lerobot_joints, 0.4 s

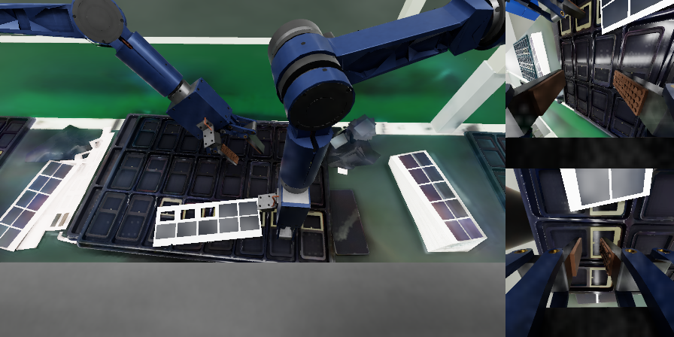R joints -157 -75 98 -70 75 13, 197 -56 51, 0 1 -100, 100 -7 0, 25. L joints -6 44 -99 50 -48 -49, 332 16 113, -13 -61 -79, 4 79 -61, 63. Torso joints 46. Base. Head 0 57. Camera 22 2 533, 55 1 -84, 0 -100 -1
{"right_j1.pos": -157.3, "right_j2.pos": -75.4, "right_j3.pos": 98.2, "right_j4.pos": -70.0, "right_j5.pos": 75.0, "right_j6.pos": 13.0, "right_grip.pos": 33, "left_j1.pos": -5.8, "left_j2.pos": 44.3, "left_j3.pos": -98.6, "left_j4.pos": 50.4, "left_j5.pos": -48.2, "left_j6.pos": -48.6, "left_grip.pos": 84, "t1.pos": 46.3, "forward.pos": 0.0, "left.pos": 0.0, "turn_left.pos": 0.0, "pan.pos": 0.0, "tilt.pos": 57.3}

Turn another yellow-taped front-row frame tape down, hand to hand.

{"right_j1.pos": -158.1, "right_j2.pos": -75.7, "right_j3.pos": 98.2, "right_j4.pos": -70.9, "right_j5.pos": 74.8, "right_j6.pos": 13.2, "right_grip.pos": 7, "left_j1.pos": -5.8, "left_j2.pos": 44.3, "left_j3.pos": -98.6, "left_j4.pos": 50.4, "left_j5.pos": -48.2, "left_j6.pos": -48.6, "left_grip.pos": 87, "t1.pos": 46.3, "forward.pos": 0.0, "left.pos": 0.1, "turn_left.pos": 0.0, "pan.pos": 0.0, "tilt.pos": 57.2}
